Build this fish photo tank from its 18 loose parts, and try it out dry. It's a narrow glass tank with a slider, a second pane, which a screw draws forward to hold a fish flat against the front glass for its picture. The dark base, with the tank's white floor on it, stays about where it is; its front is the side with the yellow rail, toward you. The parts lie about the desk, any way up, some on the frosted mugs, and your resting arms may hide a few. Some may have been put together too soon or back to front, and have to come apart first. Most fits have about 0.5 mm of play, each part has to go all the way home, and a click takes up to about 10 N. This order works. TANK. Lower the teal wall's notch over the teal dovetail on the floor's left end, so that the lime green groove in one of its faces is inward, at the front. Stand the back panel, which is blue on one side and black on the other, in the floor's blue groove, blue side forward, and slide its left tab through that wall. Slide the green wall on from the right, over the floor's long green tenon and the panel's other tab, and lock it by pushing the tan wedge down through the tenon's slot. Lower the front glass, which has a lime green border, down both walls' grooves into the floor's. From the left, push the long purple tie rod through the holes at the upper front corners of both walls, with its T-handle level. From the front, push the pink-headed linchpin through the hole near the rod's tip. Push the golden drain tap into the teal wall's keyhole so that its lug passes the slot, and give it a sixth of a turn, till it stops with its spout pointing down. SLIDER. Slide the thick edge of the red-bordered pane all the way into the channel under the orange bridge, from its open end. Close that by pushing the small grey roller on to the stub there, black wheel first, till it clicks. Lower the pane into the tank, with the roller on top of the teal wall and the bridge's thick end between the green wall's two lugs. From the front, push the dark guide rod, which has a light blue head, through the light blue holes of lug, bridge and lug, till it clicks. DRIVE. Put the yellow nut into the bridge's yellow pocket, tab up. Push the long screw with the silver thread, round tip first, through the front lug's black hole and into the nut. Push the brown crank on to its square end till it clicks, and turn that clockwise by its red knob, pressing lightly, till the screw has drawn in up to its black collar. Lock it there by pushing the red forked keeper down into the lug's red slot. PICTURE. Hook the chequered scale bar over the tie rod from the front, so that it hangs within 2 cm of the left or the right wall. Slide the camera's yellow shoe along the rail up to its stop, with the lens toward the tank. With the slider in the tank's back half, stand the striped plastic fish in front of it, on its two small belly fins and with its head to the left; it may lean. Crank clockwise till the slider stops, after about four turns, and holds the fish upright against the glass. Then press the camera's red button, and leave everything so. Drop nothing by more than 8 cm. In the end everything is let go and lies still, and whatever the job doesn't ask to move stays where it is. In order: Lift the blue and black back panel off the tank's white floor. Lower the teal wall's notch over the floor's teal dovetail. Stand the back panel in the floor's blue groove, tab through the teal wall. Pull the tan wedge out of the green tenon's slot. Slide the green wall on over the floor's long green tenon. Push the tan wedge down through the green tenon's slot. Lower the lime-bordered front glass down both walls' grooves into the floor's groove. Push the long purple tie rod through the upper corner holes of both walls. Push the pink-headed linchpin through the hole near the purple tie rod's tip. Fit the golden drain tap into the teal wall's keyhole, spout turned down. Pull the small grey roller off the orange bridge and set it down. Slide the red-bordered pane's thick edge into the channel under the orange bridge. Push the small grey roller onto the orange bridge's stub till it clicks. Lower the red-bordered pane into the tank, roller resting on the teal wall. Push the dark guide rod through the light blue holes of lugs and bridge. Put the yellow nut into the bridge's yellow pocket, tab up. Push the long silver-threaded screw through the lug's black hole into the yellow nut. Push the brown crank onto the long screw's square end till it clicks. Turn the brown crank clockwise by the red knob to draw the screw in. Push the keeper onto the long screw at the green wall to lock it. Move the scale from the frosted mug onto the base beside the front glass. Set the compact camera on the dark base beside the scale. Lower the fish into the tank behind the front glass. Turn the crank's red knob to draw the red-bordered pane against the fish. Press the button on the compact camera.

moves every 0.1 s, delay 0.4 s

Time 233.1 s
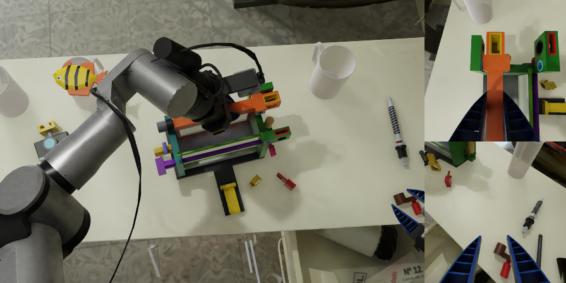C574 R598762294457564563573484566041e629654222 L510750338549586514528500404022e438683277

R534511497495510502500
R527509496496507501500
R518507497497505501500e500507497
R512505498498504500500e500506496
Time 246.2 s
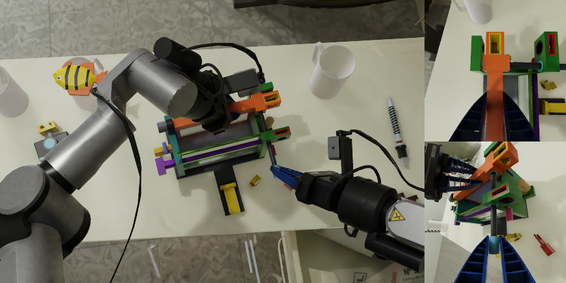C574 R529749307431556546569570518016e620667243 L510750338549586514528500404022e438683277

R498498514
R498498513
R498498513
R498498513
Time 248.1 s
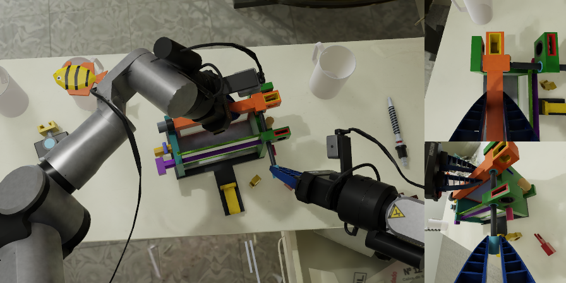C574 R529749307430556545569570518015e620667244 L510750338549586514528500404022e438683277

R500499502
R499499504
R499499505
R499499506
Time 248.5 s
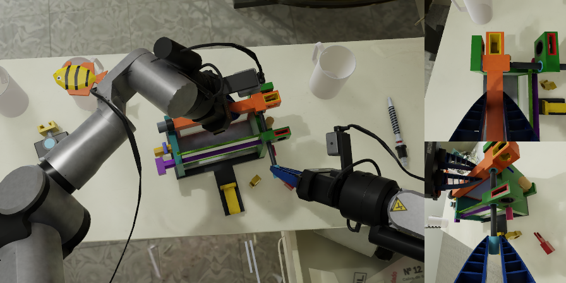C574 R529749307430558541569571518016e620666245 L510750338549586514528500404022e438683277

R498499508
R498499510
R499498510
R499498509
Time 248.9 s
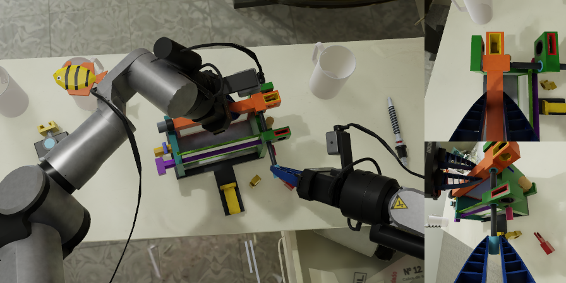C574 R529749307429558540568571519016e620666245 L510750338549586514528500404022e438683277

R499498509
R499498509
R499498510
R499498510
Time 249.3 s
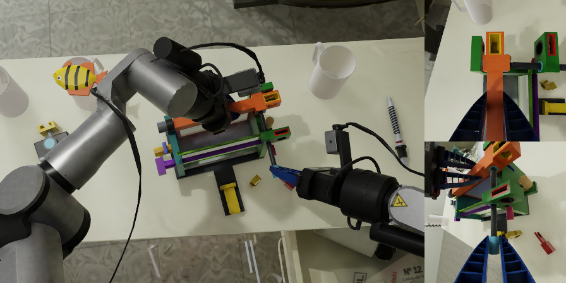C574 R529749307429558539568571518015e620666245 L510750338549586514528500404022e438683277

R499498509
R499498509
R499498510
R499498510
R499498509
R499498510
R499498510
R500498507500501500490
R501498504500500500490
R501498503500499499490
R502498501499499499490
R502499499499498500490
R502499497499498500490
R501499497
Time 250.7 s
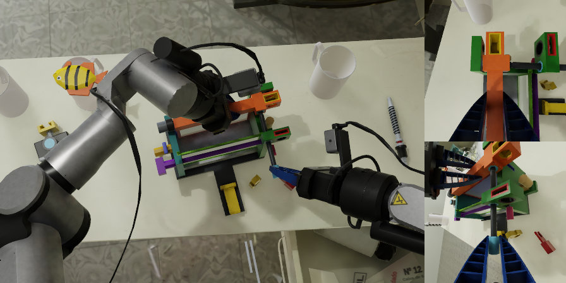C574 R528749307429559538568571518016e619666246 L510750339549586514528500404022e438683277

R500499497
R500500498
hold
hold
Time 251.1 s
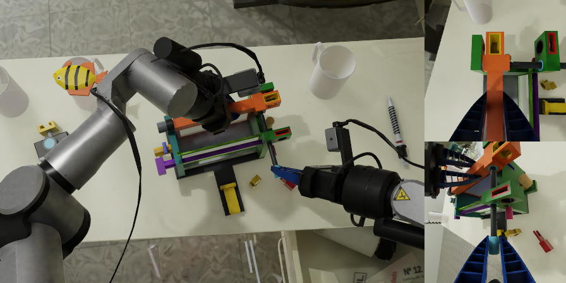C574 R529749307428560536568571519016e619665246 L510750338549586514528500404022e438683277

R501499499499499501490
R502498499498499501490
R501499502
R499499504
R499499506
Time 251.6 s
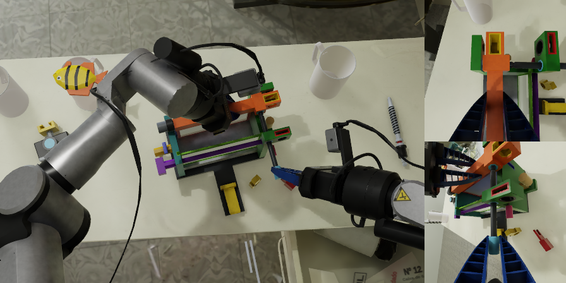C574 R529749306428560535568571519016e620665246 L510750338549586514528500404022e438683277

R499500506
R499500506
R498500506
R499499503
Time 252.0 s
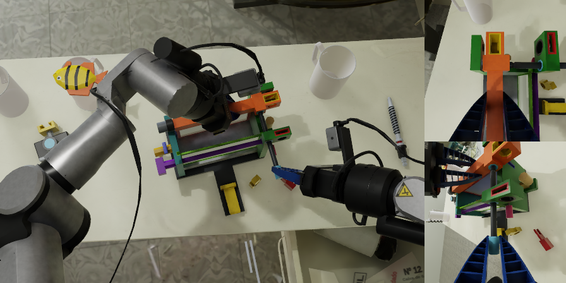C574 R529749307428560534568571518016e619665246 L510750338549586514528500404022e438683277

hold
hold
hold
R499500504
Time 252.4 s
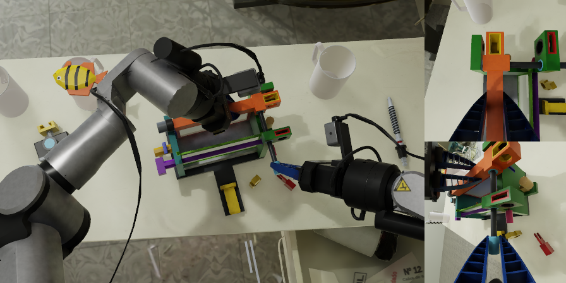C574 R529749309428560534568571518016e619666247 L510750338549586514528500404022e438683277

R498500508
R497500509
R498500507
R498500506
R498499506
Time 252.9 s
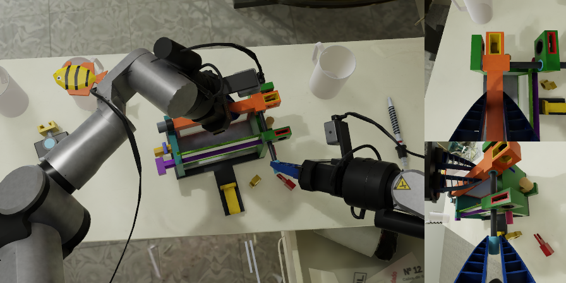C574 R529749310428560534568571518016e618666248 L510750338549586514528500404022e438683277

R498499506
R498500506
R498500505
R499499503
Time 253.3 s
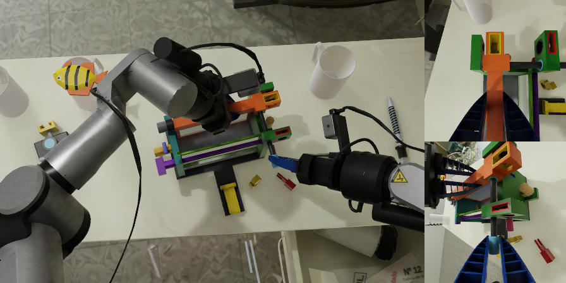C574 R528749312428560534568571518016e617667249 L510750338549586514528500404022e438683277

R500499502
R500499502
R500499502
R500499502
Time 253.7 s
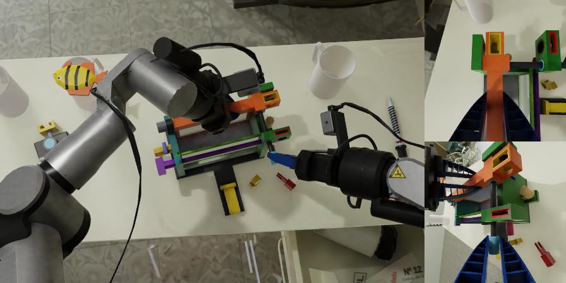C574 R528749314428560533568571518016e616667250 L510750339548586514528500404022e438683277

R500499502
R500499502
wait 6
R499499504
R498499507
R498499509
R498499511
R497499513
R497499515
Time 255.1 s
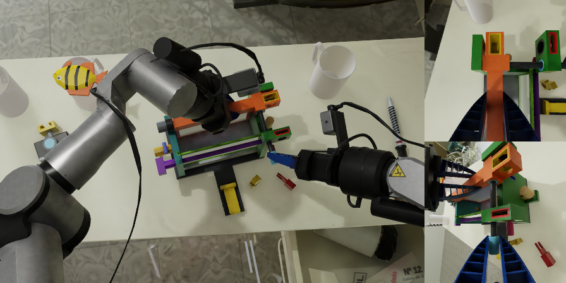C574 R527749314427560533568572518016e616667250 L510750339548586514528500404022e438683277

R496499516
R496499518
R495499520502502501490
R495499521502502501490
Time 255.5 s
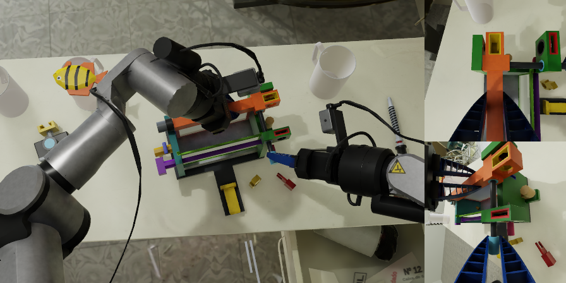C574 R527749314427561531567572518015e616668251 L510750339548586514528500404022e438683277

R495499521503502501490
R495499521503503500490
R495499521503503500490
R495499521503502500490
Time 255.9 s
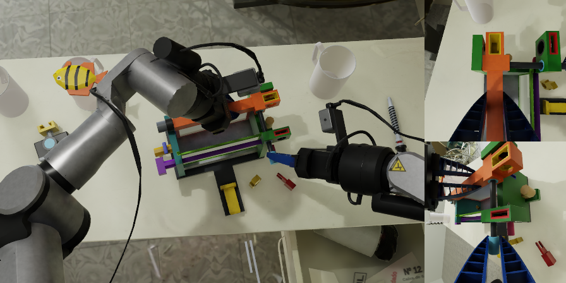C574 R527749314427561530567572517015e616668251 L510750339548586514528500404022e438683277

R495499521503502501490
R495499521503502501490
R495499521503503500490
R495499521503503500490
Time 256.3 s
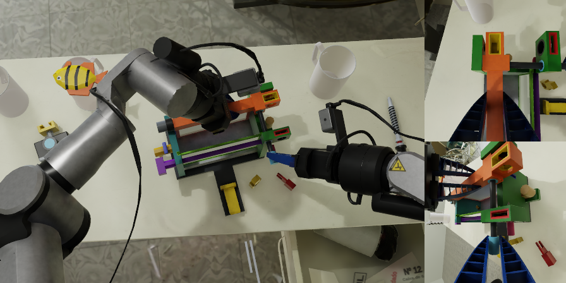C574 R527749314427561530567572517015e615668251 L510750339548586514528500404022e438683277

R495499521503502500490
R495499521503502500490
R495499521503503501490
R495499521503503501490
